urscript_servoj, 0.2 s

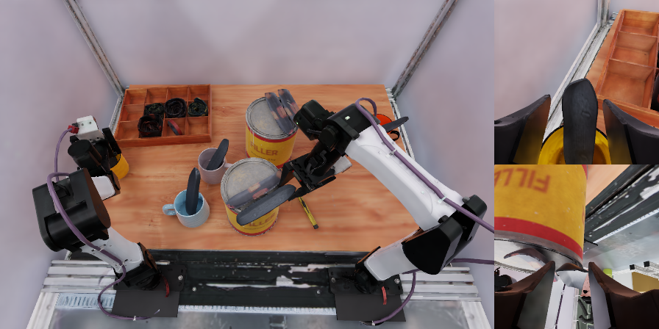R joints 36 88 90 -86 -16 93, 178 -78 221, -9 28 -95, -84 -54 -8, 36. L joints 29 94 34 52 5 6, 400 510 123, 90 40 -16, 39 -92 -8, 59. Camera -118 12 854, 51 2 -86, 2 -100 -2
servoj([0.6304, 1.5309, 1.5758, -1.5053, -0.2742, 1.6303]) # right
rq_move(148) # right
servoj([0.5027, 1.6478, 0.5975, 0.9024, 0.0849, 0.0988]) # left
rq_move(81) # left

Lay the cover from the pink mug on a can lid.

servoj([0.6308, 1.5164, 1.5588, -1.4768, -0.2648, 1.6295]) # right
rq_move(255) # right
servoj([0.5006, 1.6499, 0.5989, 0.9269, 0.1016, 0.0888]) # left
rq_move(84) # left
